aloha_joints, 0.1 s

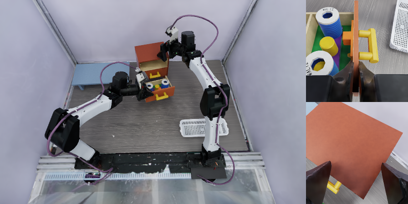R joints 13 120 114 -15 -31 -11, 564 -84 273, 66 69 -31, 72 -69 -1, 76. L joints -31 89 58 10 40 8, 320 -13 205, 27 -92 -28, -94 -31 10, 8. Camera -164 -24 929, 51 0 -86, -1 -100 -1
[-0.544, 1.558, 1.011, 0.176, 0.703, 0.141, 0.09, 0.224, 2.101, 1.997, -0.264, -0.540, -0.185, 0.84]

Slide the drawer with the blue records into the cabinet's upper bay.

[-0.525, 1.596, 1.115, 0.170, 0.814, 0.226, 0.00, 0.255, 2.169, 2.072, -0.210, -0.531, -0.166, 0.84]
